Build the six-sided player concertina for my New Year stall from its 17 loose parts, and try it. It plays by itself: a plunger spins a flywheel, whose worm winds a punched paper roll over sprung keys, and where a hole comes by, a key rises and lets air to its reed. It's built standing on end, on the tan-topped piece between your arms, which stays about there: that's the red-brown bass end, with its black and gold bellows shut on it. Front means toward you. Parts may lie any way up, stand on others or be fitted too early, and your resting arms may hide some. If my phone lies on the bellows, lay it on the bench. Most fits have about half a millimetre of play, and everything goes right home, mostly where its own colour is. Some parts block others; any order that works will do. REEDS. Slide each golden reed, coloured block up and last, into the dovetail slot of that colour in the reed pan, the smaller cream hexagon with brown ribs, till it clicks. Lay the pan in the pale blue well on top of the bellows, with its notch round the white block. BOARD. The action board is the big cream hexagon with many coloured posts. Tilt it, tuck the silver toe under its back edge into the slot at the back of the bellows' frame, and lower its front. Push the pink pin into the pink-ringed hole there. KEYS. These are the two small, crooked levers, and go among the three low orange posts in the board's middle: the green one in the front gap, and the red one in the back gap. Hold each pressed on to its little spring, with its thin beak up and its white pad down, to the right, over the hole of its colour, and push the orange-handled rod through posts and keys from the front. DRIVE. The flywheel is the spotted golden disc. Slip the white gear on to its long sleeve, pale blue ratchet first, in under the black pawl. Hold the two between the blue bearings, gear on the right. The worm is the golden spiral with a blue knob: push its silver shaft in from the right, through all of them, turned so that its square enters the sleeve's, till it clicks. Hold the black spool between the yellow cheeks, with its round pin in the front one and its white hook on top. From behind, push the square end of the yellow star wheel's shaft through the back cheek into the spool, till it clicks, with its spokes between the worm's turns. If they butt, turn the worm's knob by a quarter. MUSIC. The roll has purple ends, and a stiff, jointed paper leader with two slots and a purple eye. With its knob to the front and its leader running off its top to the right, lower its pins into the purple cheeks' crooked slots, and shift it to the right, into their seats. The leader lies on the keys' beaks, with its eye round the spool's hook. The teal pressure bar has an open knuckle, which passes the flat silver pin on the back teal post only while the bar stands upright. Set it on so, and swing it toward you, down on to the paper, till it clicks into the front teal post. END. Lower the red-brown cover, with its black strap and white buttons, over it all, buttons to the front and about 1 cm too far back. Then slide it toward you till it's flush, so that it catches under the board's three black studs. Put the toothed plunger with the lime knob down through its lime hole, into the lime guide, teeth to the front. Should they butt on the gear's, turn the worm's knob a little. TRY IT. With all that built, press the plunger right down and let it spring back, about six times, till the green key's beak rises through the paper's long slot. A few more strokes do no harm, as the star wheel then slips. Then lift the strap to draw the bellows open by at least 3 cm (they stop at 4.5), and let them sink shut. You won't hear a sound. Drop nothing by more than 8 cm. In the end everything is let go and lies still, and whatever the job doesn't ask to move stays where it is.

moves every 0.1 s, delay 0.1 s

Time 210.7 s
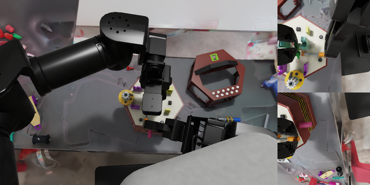C572 R505692287440576526424436510011e626622252 L514686305506598484401508510010e438605280

L500504500
L500504500
L500505499
L499504499
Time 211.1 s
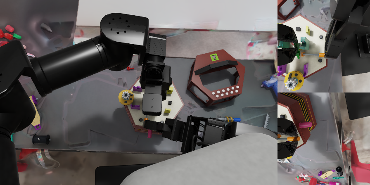C572 R505692287440576526424436510011e626622252 L514687305506598484401508510010e438606280

L499502500
hold
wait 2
L499503500
L499505500
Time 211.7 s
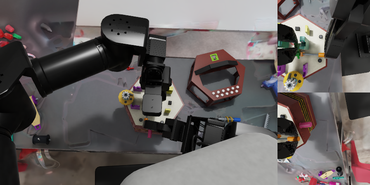C572 R505692287440576526424436510011e626622252 L514688305506598484401508510010e439606280

L499506500
L500505500
L500502500
hold
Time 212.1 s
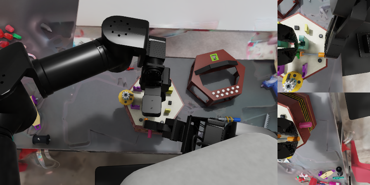C572 R505692287440576526424436510011e626622252 L514689305506598484401508510010e439607280

hold
hold
L500501500
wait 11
R501500501
R501500503500499499490
R501500505
R501500507
R501500507
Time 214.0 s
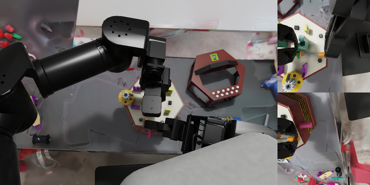C572 R506692288440576525423437509011e626621252 L514690305506598484401507510010e439607280

R501500505
R501499504
R501499503
R500500503
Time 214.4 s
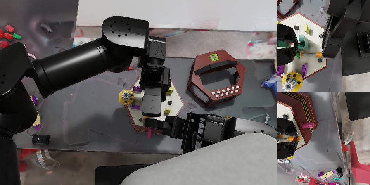C572 R506692289441576525423437509011e626621253 L514690305506598484401507510010e439607280

R500500503
R501500503
R501499502
R500499502
R500499502
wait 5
L500499500
L500498500
hold
L501499500
R499501498 L502500500
R499501497
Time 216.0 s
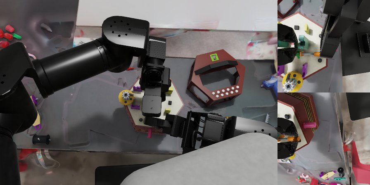C572 R506692290441576526423437509012e626621253 L514690305506598484401507510010e439607280

R499501497 L501501500
R499501497 L501502500
R499501497 L500502500
R499501498 L499502500
R500500498 L499502500
R500500498 L498501500
R499500498
L498500500
L499499500
hold
L500499500
L501498500
L501499500
L500501500
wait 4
R501500501
R501500503
R501500504
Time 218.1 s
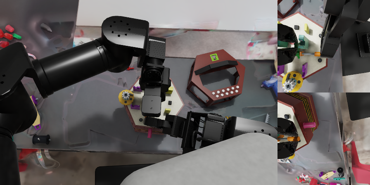C572 R506692290441576526423437509011e626621253 L514690305506598484401507510010e439607280

R501500505
R501500507
R502500508
R502500508
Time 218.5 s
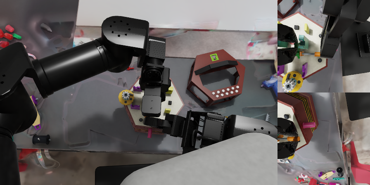C572 R506692290440576524423437509011e626621253 L514690305506598484401508510010e439607280

R502499507
R502499507
R502499507
R502499507
R502499507
R502499506
R502499506
R502499505
R501499504
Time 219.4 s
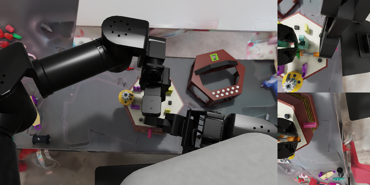C572 R506692291440576525423437509011e626621254 L514690305506598484401508510010e439607280

hold
hold
R500500498
R500500498
R500500498
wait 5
L500500500501500500514
L500500500501500500509
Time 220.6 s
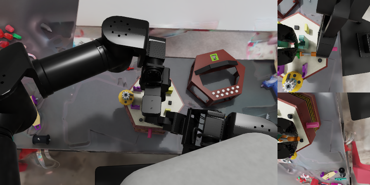C572 R506692292441576526423437509011e626621254 L514690305506599484401508510011e439607280

L500500500500500500507
L501498501
L501498500
L502498500
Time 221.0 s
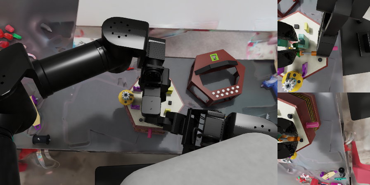C572 R506692292441576526423437509011e626621254 L513690305505599484401507510018e439607279

L502498500
hold
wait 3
L499482503499498499500
L498465506499495498500
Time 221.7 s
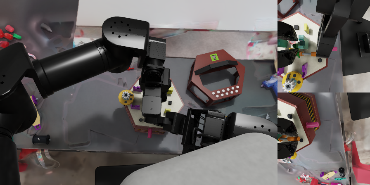C572 R506692292441576526423437509011e626621254 L514689305506598483401507509018e438607279

L497465510498489495500
L496475508496484493500
L490486511495482493500
L487490514495482493500
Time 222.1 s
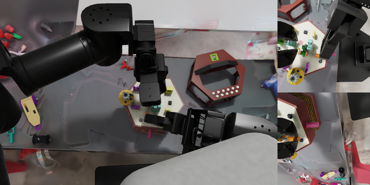C572 R506692292441576526423437509011e626621254 L513677308516597481401515492018e431603278

L484495516494482494500
L484497517494482494500
L484500519495481493500
L483501519495481493500
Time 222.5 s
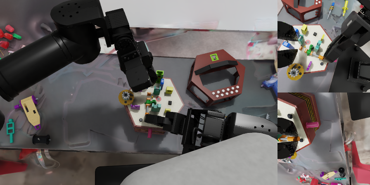C572 R506692292441576526423437509011e626621254 L507674314531593480409523466018e423604274

L483502518494481494500
L483503519494481494500
L484504519495482493500
L483506518495481493500
